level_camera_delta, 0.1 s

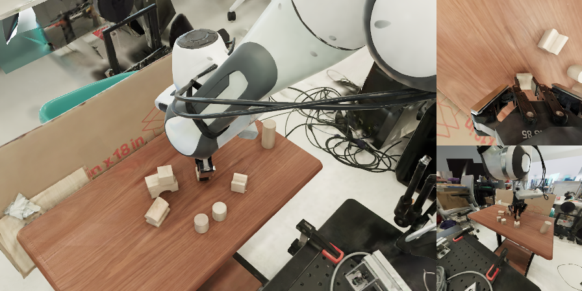R -35 713 553, 0 100 0, 19 0 -98, 28. Camera 736, 0 75 66, 100 0 0

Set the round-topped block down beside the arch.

R496502508500499500472
